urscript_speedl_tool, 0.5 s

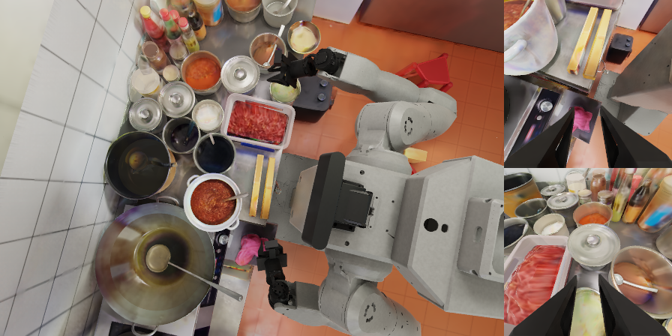R 60 1020 408, -80 60 5, 11 6 99, 33. L 51 1093 -186, -12 77 63, 99 5 13, 40. Camera 1422, -1 100 8, 100 1 0

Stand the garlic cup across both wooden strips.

speedl(in_tool([-0.056, 0.055, -0.030, 0.09, -0.13, 0.05]), a=5) # right
rq_move(159) # right
speedl(in_tool([-0.018, 0.002, -0.020, 0.02, -0.02, -0.08]), a=5) # left
rq_move(138) # left
